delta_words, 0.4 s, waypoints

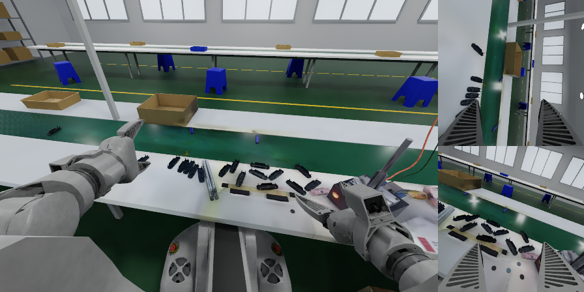R 289 406 332, 1 41 91, 95 -28 11, 119. L -223 300 423, 0 33 94, -3 -94 33, 119. Base. Camera 577, 0 59 81, 100 0 0

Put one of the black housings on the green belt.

R right 0 tipaway 0 L right 0 B519508507
